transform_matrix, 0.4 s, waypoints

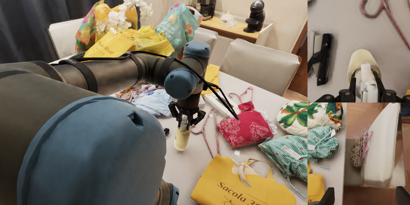R 369 -352 419, 47 2 -88, 1 -100 -2, 88. L 338 282 154, 0 0 -100, 29 -96 0, 30. Camera -119 -4 707, 55 54 -64, 70 -71 1
right matrix: 0.882 0.013 0.472 0.369 0.003 -1.000 0.021 -0.352 0.472 -0.017 -0.882 0.419; gripper: 0.088
left matrix: 0.956 0.294 -0.003 0.338 0.294 -0.956 -0.002 0.282 -0.003 0.001 -1.000 0.154; gripper: 0.030

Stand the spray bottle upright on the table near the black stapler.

left matrix: 0.955 0.295 -0.003 0.338 0.295 -0.955 -0.002 0.282 -0.004 0.001 -1.000 0.136; gripper: 0.000
